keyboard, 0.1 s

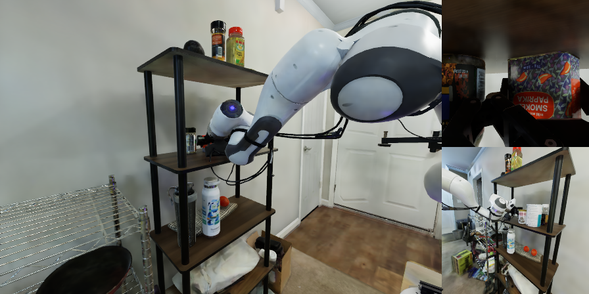R -59 125 855, -27 46 84, -95 0 -31, 71. Camera 504, 0 16 99, 100 0 0

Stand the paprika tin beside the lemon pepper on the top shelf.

> x40
